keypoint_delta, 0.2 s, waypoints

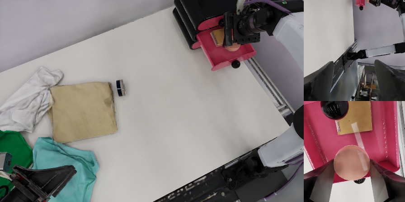R 283 602 423, -6 88 48, 99 0 14, 55. L -208 537 -1, 56 25 79, 27 -96 11, 63. Camera 751, 0 95 32, 100 0 0

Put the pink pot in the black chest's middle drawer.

R527500517516501503492501496 L500500500502496500499505499
